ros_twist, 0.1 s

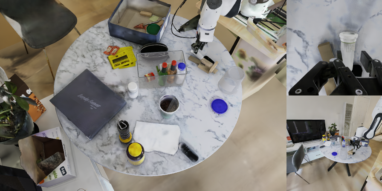R 409 -37 47, -1 0 -100, -100 6 1, 40. Camera 1200 360 1094, -30 -33 -89, -74 67 0

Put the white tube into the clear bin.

twist: {linear: {x: 0.000, y: 0.000, z: 0.000}, angular: {x: 0.00, y: 0.00, z: 0.00}}
gripper: {position: 0.039}
